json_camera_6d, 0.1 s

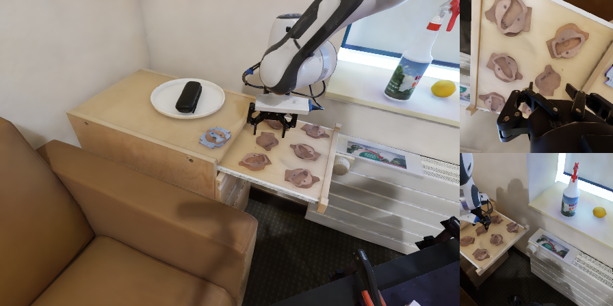R 124 -58 812, -6 74 67, -99 -13 5, 85. Camera 492, 5 -73 -68
{"arm": {"position": [0.124, -0.058, 0.812], "rotation": [-0.121, 0.660, -0.742, -0.991, -0.126, 0.049], "gripper": 0.085}}

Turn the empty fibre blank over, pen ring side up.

{"arm": {"position": [0.125, -0.058, 0.815], "rotation": [-0.121, 0.663, -0.738, -0.991, -0.127, 0.048], "gripper": 0.085}}
